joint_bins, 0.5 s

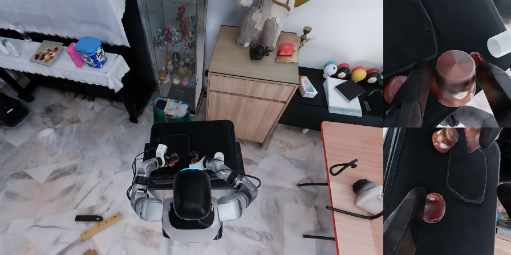R joints -35 -42 47 -13 -18 12 38, 293 -8 819, 43 63 -65, 69 23 68, 68. L joints -24 33 -4 2 -48 59 -19, 328 93 807, 50 -65 -58, -40 -76 51, 41. Camera -134 -16 1846, 53 1 -85, -1 -100 -2

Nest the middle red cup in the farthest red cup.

108 115 140 138 99 71 121 254 96 134 122 167 117 155 103 103
